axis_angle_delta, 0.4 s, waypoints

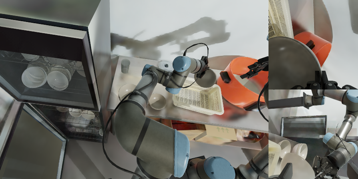R 401 -567 425, -9 94 -33, -3 33 94, 88. L 516 -429 361, 25 -86 -44, 61 -22 76, 5. Camera 46 195 939, 53 -20 -82, -21 -97 10

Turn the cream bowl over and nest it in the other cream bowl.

right position: 0.0 0.0 0.0
left position: 5.5 8.1 -10.2; rotation: 0.38 0.78 0.49 37.1; gripper: 0.0
